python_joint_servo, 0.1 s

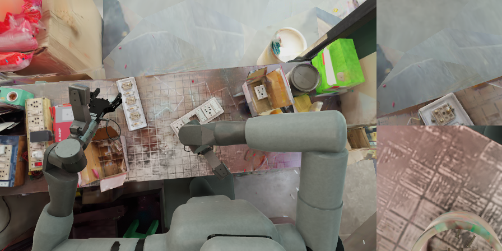R joints 114 -3 -127 -98 15 -37 63, 256 -18 49, -14 -24 -96, -49 86 -15, 3. L joints 13 65 -21 -125 -80 55 12, 467 330 195, 78 -23 -58, -28 -96 0, 70. Camera 266 72 927, 10 -2 -100, -7 -100 1
right.servo_j([1.989, -0.046, -2.222, -1.704, 0.266, -0.653, 1.101])
right.gripper.move(0.003)
left.servo_j([0.223, 1.139, -0.371, -2.181, -1.395, 0.956, 0.213])
left.gripper.move(0.070)

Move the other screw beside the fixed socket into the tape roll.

right.servo_j([1.947, -0.031, -2.212, -1.706, 0.237, -0.637, 1.118])
right.gripper.move(0.000)
